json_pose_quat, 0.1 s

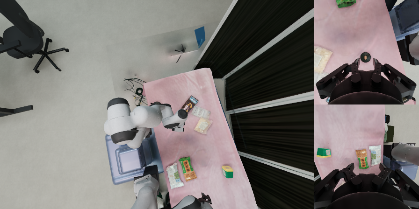R 321 -249 314, -2 0 -100, -100 0 2, 85. L 306 234 119, -4 -20 -98, -97 23 0, 45. Camera 140 240 1273, 3 18 -98, 99 -17 0
{"right": {"position": [0.321, -0.249, 0.314], "rotation": [0.006, 0.708, -0.706, -0.009], "gripper": 0.085}, "left": {"position": [0.306, 0.234, 0.119], "rotation": [0.081, 0.617, -0.780, 0.066], "gripper": 0.045}}

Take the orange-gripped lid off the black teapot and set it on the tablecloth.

{"left": {"position": [0.310, 0.236, 0.118], "rotation": [0.079, 0.617, -0.780, 0.065]}}
